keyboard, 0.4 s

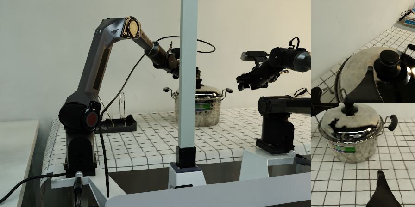R 337 134 1037, -20 51 84, 97 0 23, 44. L 152 110 1209, 55 31 78, 82 0 -58, 62. Camera 326, 0 19 98, 100 -1 0

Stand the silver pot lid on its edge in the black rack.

L> d17 f12 w18
